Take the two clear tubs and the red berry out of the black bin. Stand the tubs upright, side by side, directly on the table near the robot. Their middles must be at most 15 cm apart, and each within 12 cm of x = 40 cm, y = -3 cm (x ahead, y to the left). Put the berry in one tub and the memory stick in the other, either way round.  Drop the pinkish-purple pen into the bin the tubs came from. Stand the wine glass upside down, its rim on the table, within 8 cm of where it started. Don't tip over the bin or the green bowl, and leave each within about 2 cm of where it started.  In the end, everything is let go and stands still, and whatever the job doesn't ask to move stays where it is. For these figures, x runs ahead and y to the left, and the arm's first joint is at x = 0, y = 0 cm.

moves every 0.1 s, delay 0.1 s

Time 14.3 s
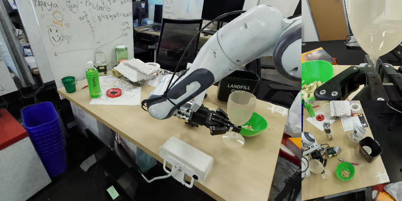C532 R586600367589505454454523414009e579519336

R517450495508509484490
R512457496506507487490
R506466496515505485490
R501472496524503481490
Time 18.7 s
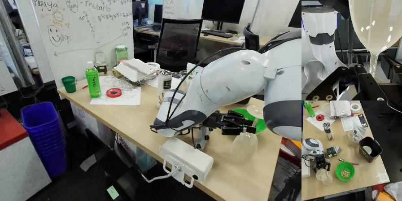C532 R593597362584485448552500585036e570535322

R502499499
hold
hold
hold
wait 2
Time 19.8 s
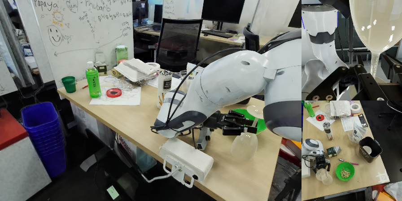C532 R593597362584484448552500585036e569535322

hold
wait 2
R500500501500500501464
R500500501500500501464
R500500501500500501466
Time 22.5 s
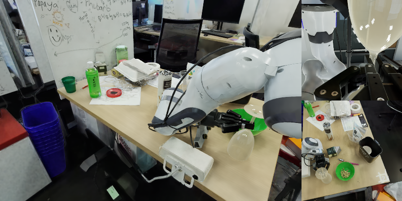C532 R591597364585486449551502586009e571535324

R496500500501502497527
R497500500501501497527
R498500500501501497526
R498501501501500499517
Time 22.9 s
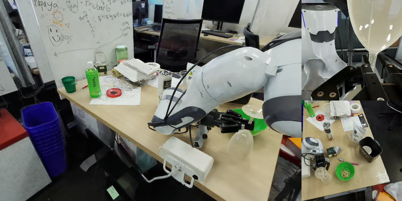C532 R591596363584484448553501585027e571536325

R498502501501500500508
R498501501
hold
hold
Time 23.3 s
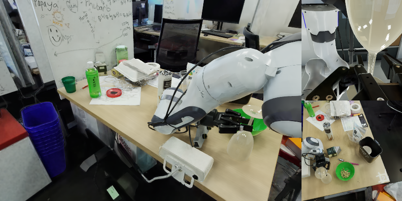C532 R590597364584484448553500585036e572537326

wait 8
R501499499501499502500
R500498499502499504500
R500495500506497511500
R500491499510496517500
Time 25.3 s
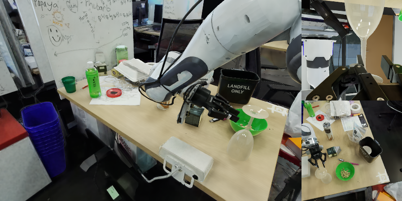C532 R577593373583536458545500589036e568505317

R491480529498487522500
R500474529494483521500
R507468530492480521500
R511466530491479520500
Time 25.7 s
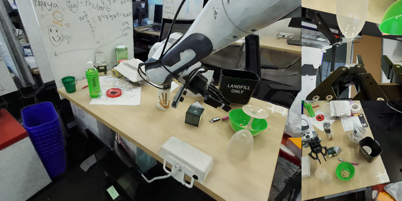C532 R575586385580552470529510595036e571494315

R515468530490478520500
R519471529490478520500
R525478530490477520500
R529484529490477520500
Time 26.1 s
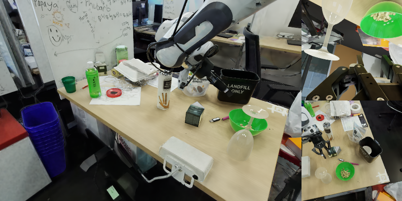C532 R579579396574564481507521598036e577482314

R534490529490477520500
R536493528490477520500
R528495519492483515500
R528496519492483515500
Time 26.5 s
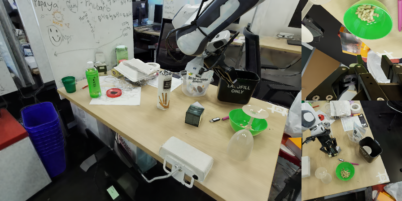C532 R588577405567573489487527595036e583473314

R528496522492481516500
R521497518494484513500
R525495521494483514500
R527494524493482516500
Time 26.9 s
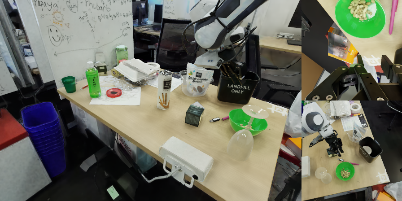C532 R595578411559580493470530591036e590467315

R522495519494484513500
R525494522494483514500
R526495524494482516500
R519496519495484513500
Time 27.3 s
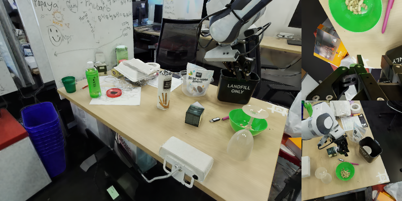C532 R603577419550586497453530583036e597464318

R521496521494484515500
R522497523493482517500
R515497519494485515500
R520497522494484516500
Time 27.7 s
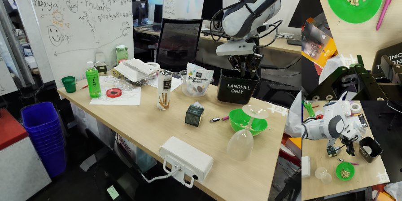C532 R611577426540592498439528574036e604461321

R521496526494482517500
R515496522496485514500
R519495527496484514500
R521494530495482516500
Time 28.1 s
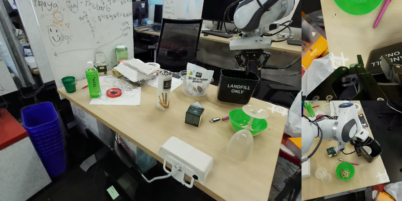C532 R619577431529596497426524563036e610461325

R514495526496485513500
R517497533496484513500
R518500538495483513500
R512503533495486511500
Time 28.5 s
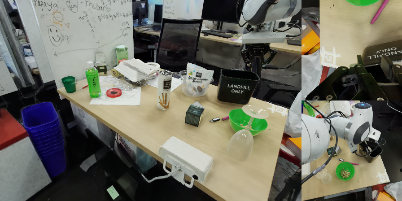C532 R625575439514599497414514549036e617463331

R511509539495487510500
R507514544495487510500
R504517546495487509500
R503518547496488508500
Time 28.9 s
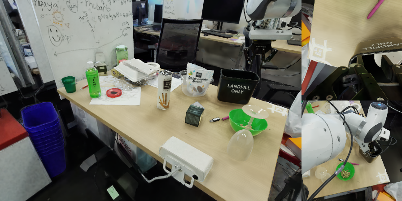C532 R628577447506600494409508540036e620468338

R501518544497490507500
R499516539497491506500
R498513533497492505500
R498511529498493504500
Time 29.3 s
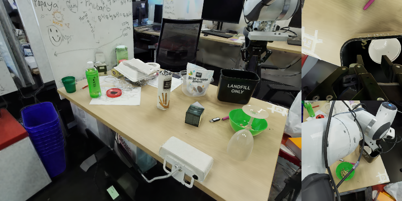C532 R629582456501600492406504533036e623477347

R498509525499494503500
R498506519499496503500
R499505516499496503500
R499504515499496503500
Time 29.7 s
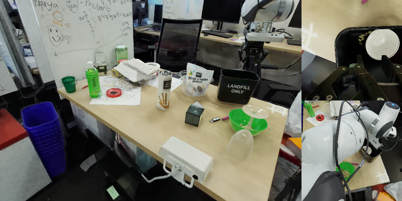C532 R629584461500600491405503531036e624483351

R499505515499496503500
R499505515499496503500
R499506514499496503500
R500505511499496503500
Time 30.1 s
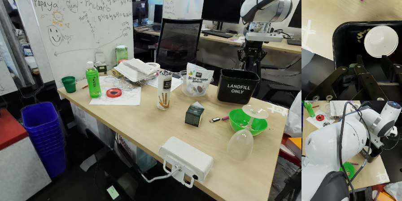C532 R629584463499600490404502529036e625486353

R500504508499497502500
R499502506499497502500
R499501505499498502500
R498501505500498502500
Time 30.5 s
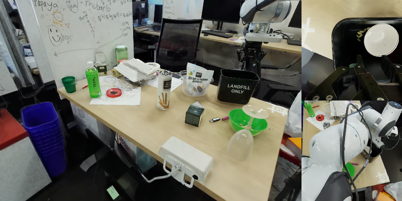C532 R629585464499599490404502529036e626489354

R499501505
R500502504
R500502502
hold
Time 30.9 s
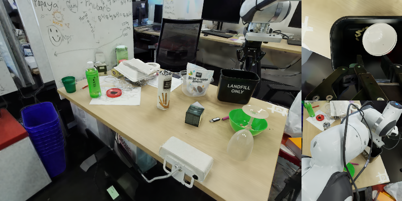C532 R629585465497599490404500527036e626490355

hold
hold
hold
hold
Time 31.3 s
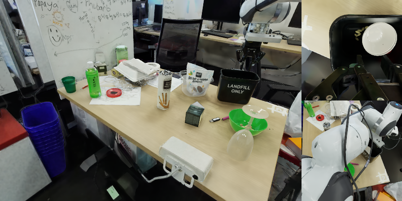C532 R629586466497599490404500527036e626491355

hold
R500504498499500499500
R500509498
R499523496497500496500
R498535496496499494500
R496546495495499492500
R497551496495499491500
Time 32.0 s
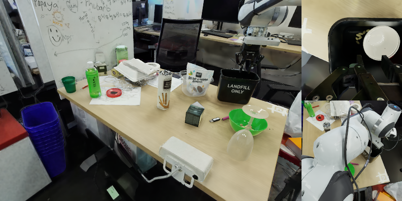C532 R628593464498599486403502526036e626495357

R499540498497500491500
R502535500498501491500
R503529501499501491500
R504523502499502492500
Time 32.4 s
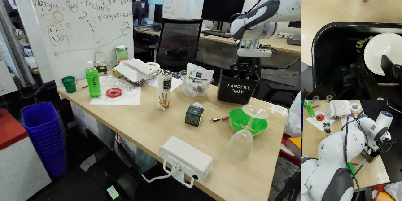C532 R626607462503598481403507524036e624503359

R505521501500502493500
R506519501500502493500
R506516501500501494500
R506512502501501494500
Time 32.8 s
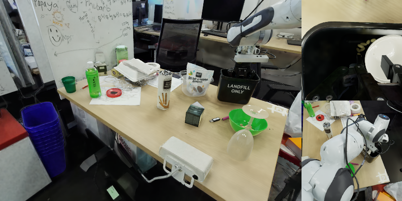C532 R626613461505598480403510523036e624507360

R506510502501501495500
R506509502502502495500
R506509503502502495500
R506509503502502495500
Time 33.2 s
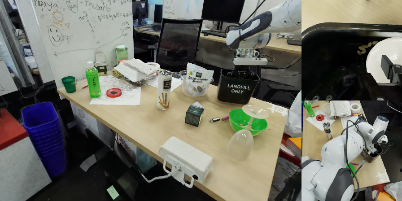C532 R626615460505598479403510523036e624509360

R506509504503502495500
R506509505503502495500
R505506505503502495500
R505504505503501496500
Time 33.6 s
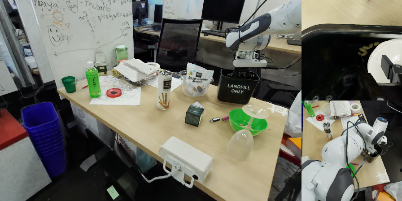C532 R627617459506597478403511523036e624510360

R505502505503501496500
R504502505503501496500
R504502505503501496500
R504502505503501496500
R504502503502501496464
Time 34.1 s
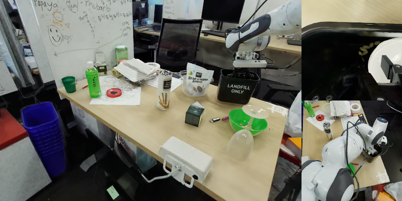C532 R627617460507598480404511524036e623510361

R503501501501501497464
R502501500500501498466
R501500499500501499476
R501500499500501500486
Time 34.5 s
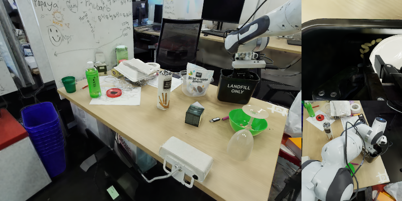C532 R627617461509598481404514525010e623511360

R501500498500500500489
R502501498500500500490
R502501498500500500490
R502501498
R502501498
R501501498
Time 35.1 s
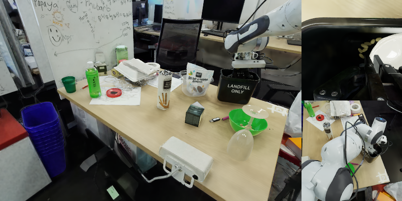C532 R627617461509598481404514525010e623510360

R501501498
R501501498
R500501498
R500501498
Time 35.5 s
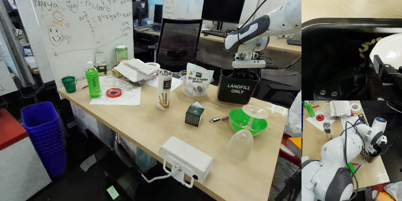C532 R628617461509598482404514525010e623510360

R500501498
R500501498
R500501498
R500501498
R500501498
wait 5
R500496499500500501490
R500492500501500502490
R499479502503500505490
R498466504506500508490
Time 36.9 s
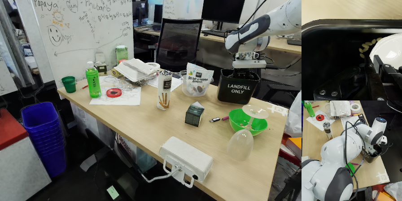C532 R629616461509598482404513526009e623506359

R496447505508500510490
R493432505509500511491
R491417503509500512491
R489408501509499511492
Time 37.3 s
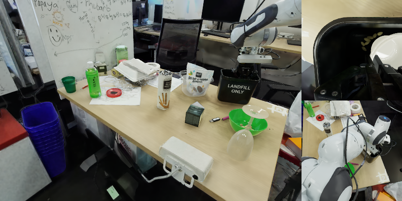C532 R631605463504599489404507527008e624497357

R488428499507499510492
R488428499507499509492
R489428499508499509492
R490428494508502508492
